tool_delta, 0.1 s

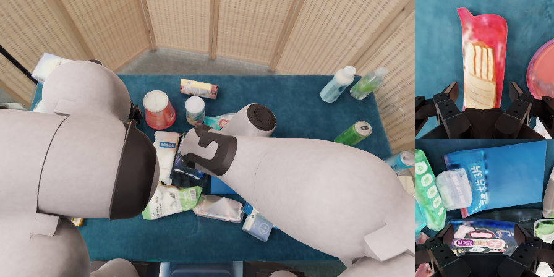R 36 768 253, -26 96 5, -18 0 -98, 85. L -288 822 388, 0 100 0, 95 0 31, 74. Camera 851, 2 93 38, 100 -2 0

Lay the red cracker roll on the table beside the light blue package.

R500500500500500500501 L500500500500500500498
